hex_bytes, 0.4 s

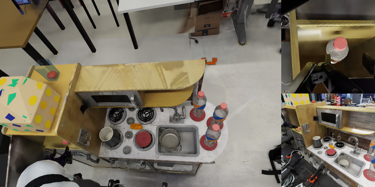R -584 880 227, -21 52 82, -98 -12 -17, 57. Camera 1141, -17 85 50, 98 19 0

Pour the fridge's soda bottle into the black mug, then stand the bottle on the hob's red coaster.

8407DD9A58537BE7FB55F
